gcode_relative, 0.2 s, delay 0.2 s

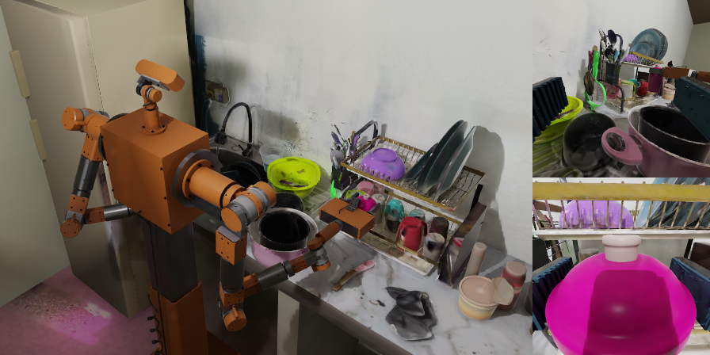R 520 -421 385, 100 -3 0, -3 -100 0, 76. L 350 30 366, 69 -70 17, -72 -68 13, 87. Camera -777 -1076 1451, 63 53 -56, 65 -76 0

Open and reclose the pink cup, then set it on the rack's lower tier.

T1 G91 G1 X8.0 Y-0.4 Z-7.9 A-0.4 B-0.6 C-0.1 S36.9
T2 G91 G1 X0.0 Y0.0 Z0.0 A0.0 B0.0 C0.0 S88.0
